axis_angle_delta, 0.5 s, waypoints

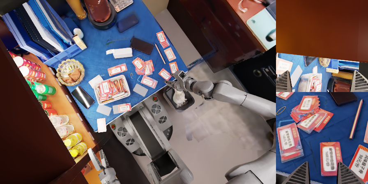R 470 -345 56, 50 14 -85, 22 -97 -3, 55. L 357 262 220, 92 0 -39, 39 2 92, 119. Camera 432 -63 1080, 8 -6 -100, -56 -83 0

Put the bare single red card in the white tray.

right position: 2.9 -0.9 -0.2; rotation: -0.55 0.26 0.79 3.2; gripper: 5.6
